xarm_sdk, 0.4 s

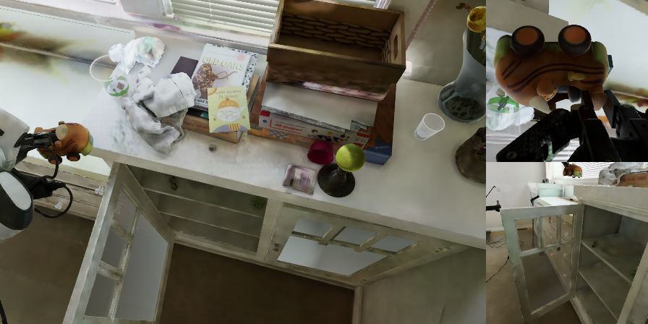R 706 312 495, 66 16 -73, -22 98 2, 19. Camera 332 -178 1112, 46 1 -89, 3 -100 0
arm.set_servo_cartesian([706.3, 312.4, 494.6, 178.5, 42.9, -168.3])
arm.set_gripper_position(179)

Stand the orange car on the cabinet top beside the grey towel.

arm.set_servo_cartesian([791.8, 272.3, 471.6, 179.9, 47.9, -168.1])
arm.set_gripper_position(0)
